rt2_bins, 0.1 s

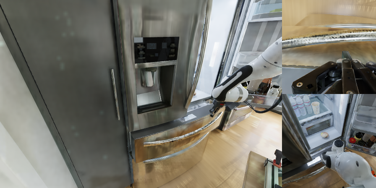R 421 -378 198, 14 -6 -99, 23 97 -3, 0. Camera 278 554 768, 65 -62 -43, -70 -72 -2

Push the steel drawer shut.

0 132 127 128 128 127 127 255
